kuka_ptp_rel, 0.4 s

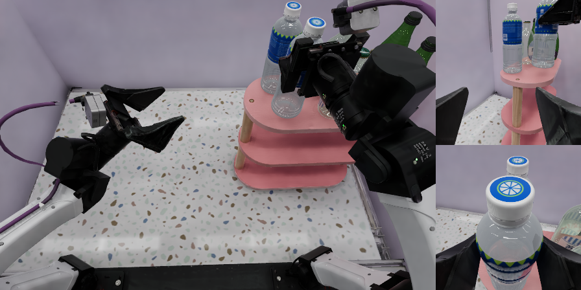R joints 24 66 100 -34 12 -1, 310 -206 524, 98 20 0, 20 -98 1, 59. L joints -29 69 44 58 27 -16, 288 49 425, 43 -76 49, -87 -50 0, 86. Camera -84 -36 838, 55 -3 -84, -4 -100 2

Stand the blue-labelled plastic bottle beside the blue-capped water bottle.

R: PTP_REL {A1 -0.12, A2 -1.91, A3 -5.78, A4 1.06, A5 0.62, A6 0.44}
R: GRIP(18.5)
